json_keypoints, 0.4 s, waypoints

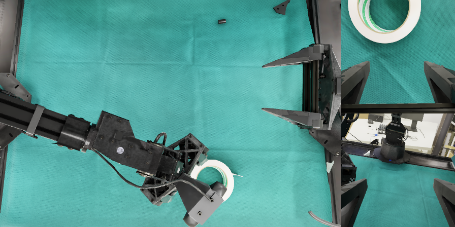R 0 -176 295, 0 100 0, 98 0 19, 73. L -154 -36 132, -11 -34 -93, -74 65 -15, 57. Camera -156 11 814, 20 -2 -98, 2 -100 2
{"right": {"points": [0.8, -296.3, 294.7, -45.4, -176.5, 286.4, 45.9, -176.1, 304.1]}, "left": {"points": [-140.7, 5.1, 244.0, -182.2, -10.8, 126.1, -124.8, -60.9, 137.8]}}

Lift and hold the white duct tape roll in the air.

{"right": {"points": [0.9, -296.2, 294.7, -45.2, -176.4, 286.4, 46.1, -176.1, 304.1]}, "left": {"points": [-172.3, -48.2, 240.0, -204.3, -45.9, 119.0, -157.0, -98.6, 126.5]}}
